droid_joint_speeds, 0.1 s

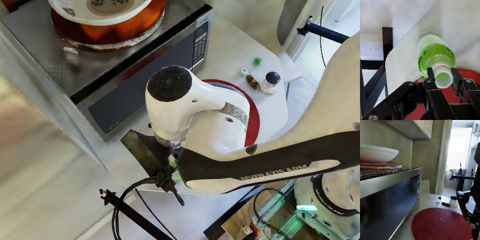R joints -3 -6 42 -144 5 139 124, 358 288 197, 0 0 -100, 100 0 0, 27. Camera 191 410 826, 34 -29 -89, -64 -77 0

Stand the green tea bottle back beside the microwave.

[0.01, -0.10, -0.03, 0.03, 0.08, -0.11, -0.07, 1.00]
